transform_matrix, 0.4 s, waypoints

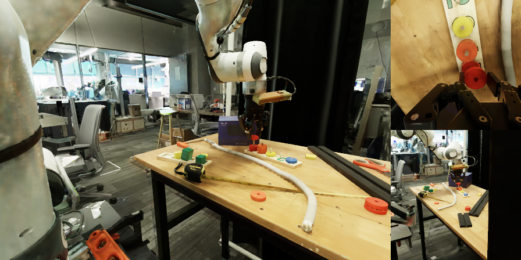R 721 149 79, 9 2 -100, -94 34 -8, 36. Camera 53 -282 267, 63 75 -21, 76 -64 -2
matrix: -0.334 -0.938 0.091 0.721 -0.941 0.337 0.021 0.149 -0.050 -0.079 -0.996 0.079; gripper: 0.036

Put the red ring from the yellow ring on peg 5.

matrix: -0.332 -0.939 0.090 0.728 -0.942 0.335 0.021 0.151 -0.050 -0.078 -0.996 0.073; gripper: 0.022
